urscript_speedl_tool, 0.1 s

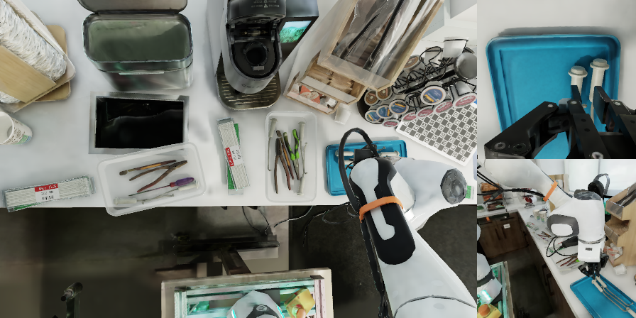R 496 818 40, -1 99 17, 1 -17 99, 21. Camera 891, 16 98 6, 99 -16 0

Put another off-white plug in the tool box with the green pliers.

speedl(in_tool([-0.003, 0.000, 0.000, 0.00, 0.00, 0.00]), a=5)
rq_move(193)
